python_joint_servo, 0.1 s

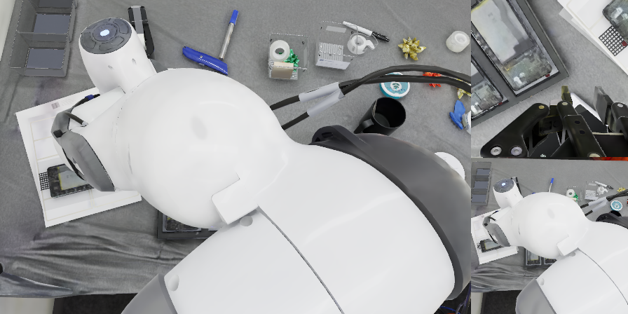R joints 41 25 -8 -121 4 144 60, 479 310 119, -2 -3 -100, 51 86 -4, 31. Camera 154 182 899, 35 -7 -93, -1 -100 7
arm.servo_j([0.722, 0.431, -0.143, -2.113, 0.063, 2.510, 1.055])
arm.gripper.move(0.031)

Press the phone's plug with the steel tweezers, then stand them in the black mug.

arm.servo_j([0.657, 0.337, -0.140, -2.216, 0.025, 2.537, 0.838])
arm.gripper.move(0.032)
